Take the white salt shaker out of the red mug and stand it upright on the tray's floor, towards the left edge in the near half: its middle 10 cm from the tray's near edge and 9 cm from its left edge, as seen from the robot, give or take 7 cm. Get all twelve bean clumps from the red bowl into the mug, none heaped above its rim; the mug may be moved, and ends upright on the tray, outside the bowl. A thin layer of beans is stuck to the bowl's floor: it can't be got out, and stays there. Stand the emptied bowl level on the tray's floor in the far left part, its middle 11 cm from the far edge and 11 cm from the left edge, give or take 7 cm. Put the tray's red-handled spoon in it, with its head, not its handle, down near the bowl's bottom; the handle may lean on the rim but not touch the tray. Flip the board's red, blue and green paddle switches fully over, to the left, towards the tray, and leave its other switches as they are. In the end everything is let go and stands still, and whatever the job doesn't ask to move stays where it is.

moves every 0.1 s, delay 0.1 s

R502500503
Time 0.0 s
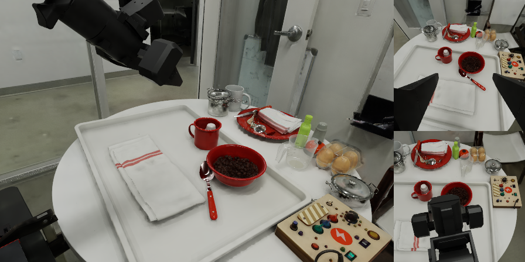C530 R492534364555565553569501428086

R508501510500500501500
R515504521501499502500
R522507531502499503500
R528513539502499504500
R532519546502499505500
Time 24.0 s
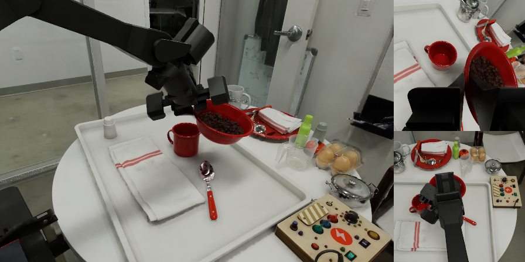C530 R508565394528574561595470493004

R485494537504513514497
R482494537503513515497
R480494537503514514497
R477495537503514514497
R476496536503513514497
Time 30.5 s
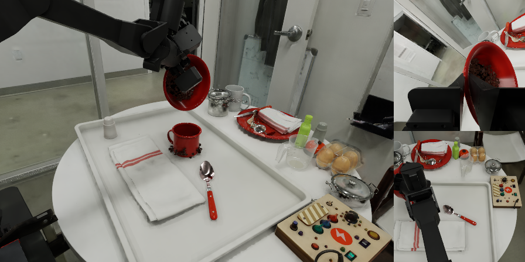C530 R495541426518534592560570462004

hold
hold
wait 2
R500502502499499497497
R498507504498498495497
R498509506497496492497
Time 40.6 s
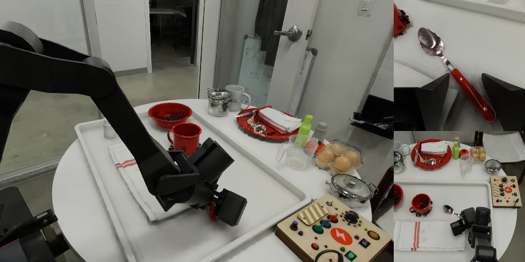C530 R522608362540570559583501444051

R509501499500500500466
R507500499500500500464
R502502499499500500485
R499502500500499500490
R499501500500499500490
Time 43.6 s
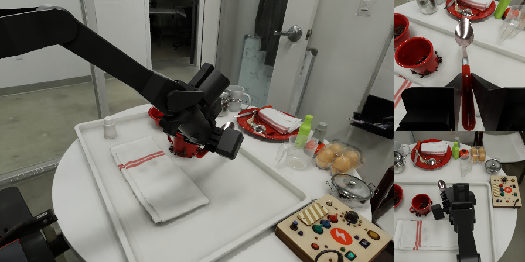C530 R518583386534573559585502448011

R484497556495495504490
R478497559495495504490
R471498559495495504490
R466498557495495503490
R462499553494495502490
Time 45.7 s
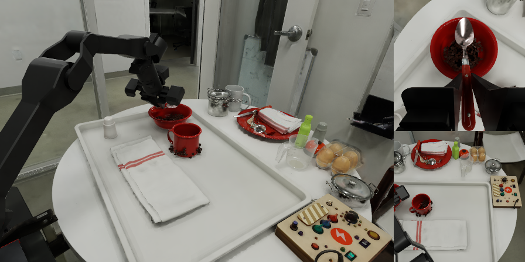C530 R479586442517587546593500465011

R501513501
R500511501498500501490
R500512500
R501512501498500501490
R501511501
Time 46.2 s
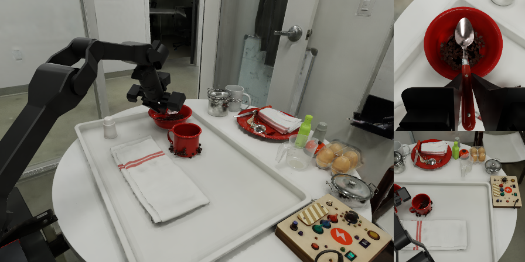C530 R480592442517589543593500464011

R501506501
R500503501
R500502500500500500518
R499502500500500500518
R499501500500500500517
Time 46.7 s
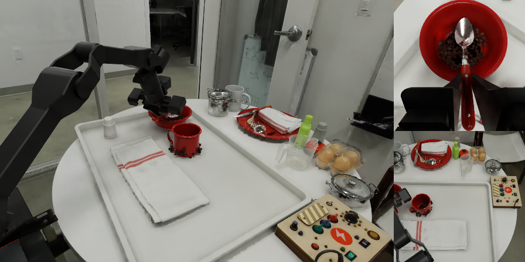C530 R480595442516589542593500464021

hold
R499479497502499499500
R498459494504499499500
R501459493504507499473
R503468494503514499472
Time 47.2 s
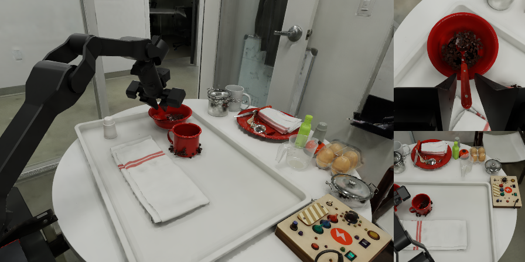C530 R480585441517588545593500464021

R502486496501510500487
R501496498500503500500
hold
hold
hold
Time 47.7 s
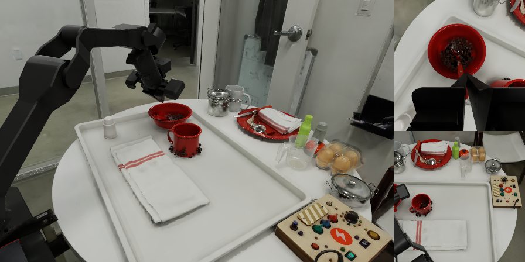C530 R481579440523587544588500453000

hold
R506501498500501500500
R524503491500504500500
R548506482500507500500
R572508469500510499500
R588510456501513499500
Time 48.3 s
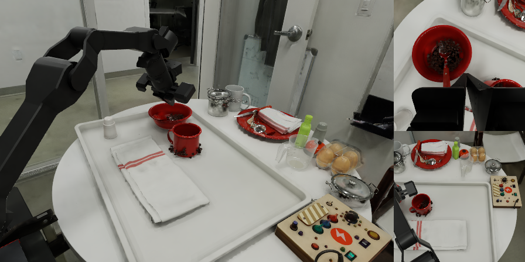C530 R493581435526587542585500448000

R599512441501515499500
R603513427501516500500
R603511413502517499500
R596514400501518499500
R588514391501518498500
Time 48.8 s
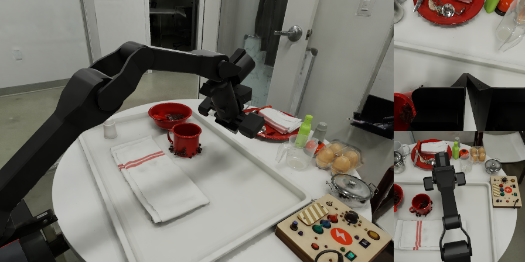C530 R543587400538586535568501426000

R574513390501517498500
R560512392501516498500
R545510401500514498500
R532508416500511498500
R520506436500509499500
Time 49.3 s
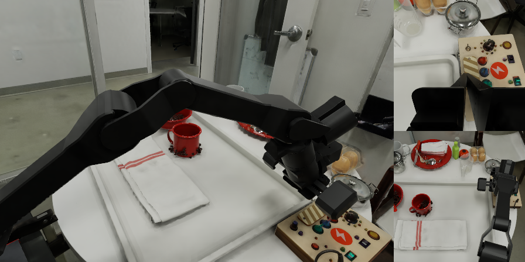C530 R574592347549584524544500410000

R510503463501505499500
R503502486
hold
hold
hold
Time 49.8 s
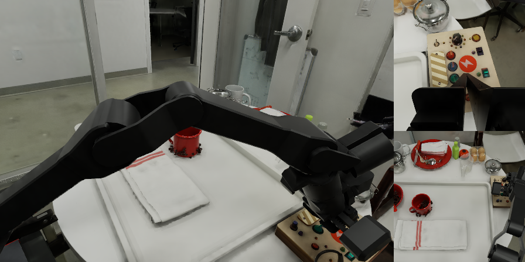C530 R578594333551583522539500408000

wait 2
R501506502
R502511502
R502515501
R501517501499499501500
R498511505
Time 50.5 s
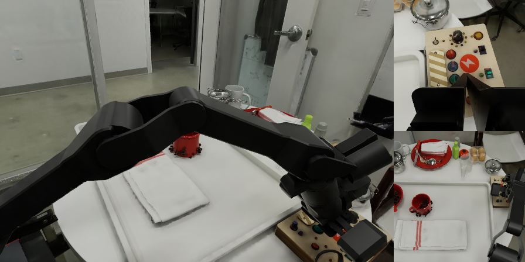C530 R578598334551583522539500408000

R494504511
R492503513
R493502512
R495501507
R496501505
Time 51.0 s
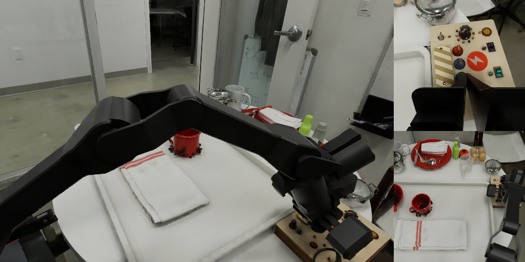C530 R576600338551583522540499408000

R503501498
R509500494
R512499492
R510498492
R510500500502499497500
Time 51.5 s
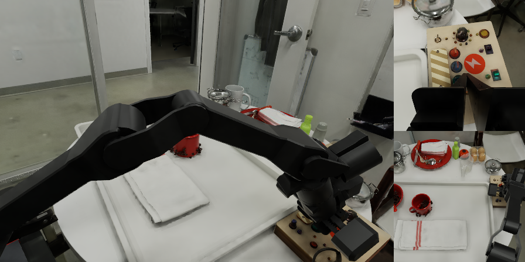C530 R578600337551583522540500408000

R512500506503499495500
R513500508503499494500
R505500511502500496500
R497500512
R493502514501500499500
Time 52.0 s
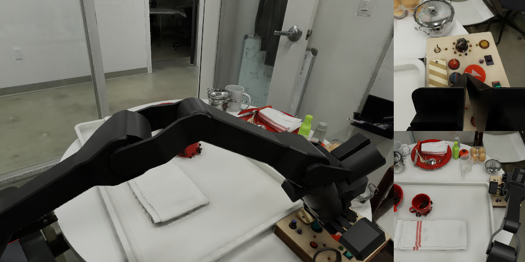C530 R583600340556579526541501409000

R496501508
R497501504
R498501503
R503500498
R509499494500500499500
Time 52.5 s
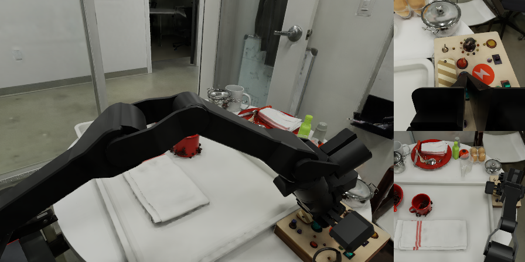C530 R581600342557578526541500409000

R512499492500500498500
R510500492
R510499499502500496500
R512500505503499493500
R513500509504499492500
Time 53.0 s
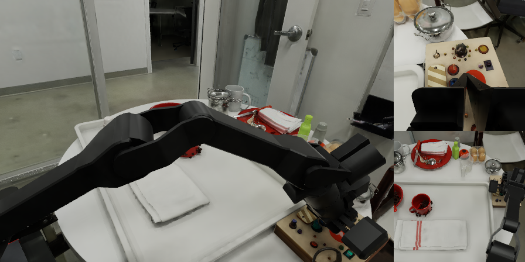C530 R586600340559576526540500408000

R504502510502500496500
R496501512501500498500
R493500514
R496501509
R498500505
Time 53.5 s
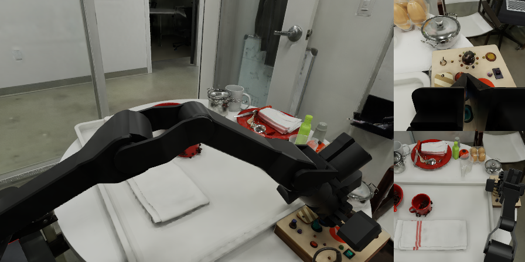C530 R587600345565570529541500409000

R499499503
R499491497500500502500
R501480489499500504500
R490470485497500507540
R478468481495501510540
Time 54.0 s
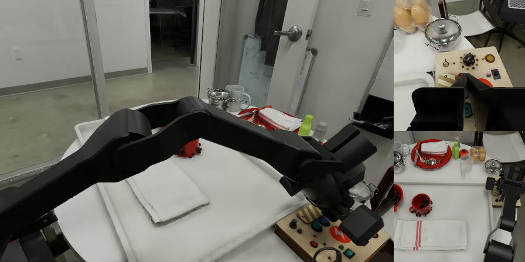C530 R586595344562573529541501409004

R472468481495501511540
R471468483495501511540
R483481489497501507538
R494494497498500502526
R500501501500500500505
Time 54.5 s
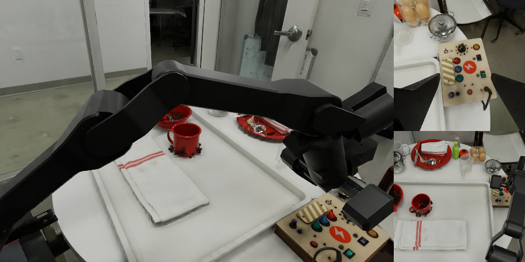C530 R576581337551583523540501408084

hold
hold
hold
hold
hold
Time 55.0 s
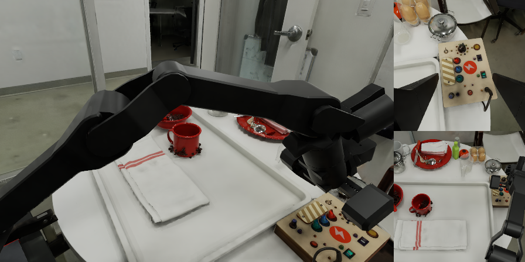C530 R576581337551583522540500408086

hold
hold
hold
hold
hold
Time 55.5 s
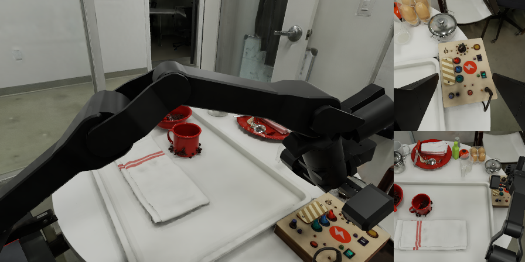C530 R576581337551583522540500408086

hold
hold
hold
hold
hold
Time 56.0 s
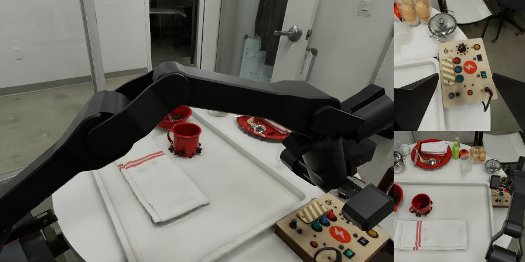C530 R576582337551583522540500408086

done
